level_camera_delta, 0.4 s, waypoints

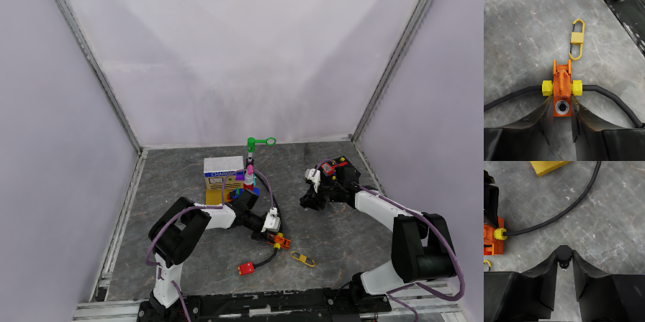R 234 789 471, -78 54 32, 39 1 92, 21. L 111 852 347, 85 43 -29, -34 4 -94, 24. Camera 893, -1 76 66, 100 2 0

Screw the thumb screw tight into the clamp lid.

R500500500500499500479 L499502499500501500513
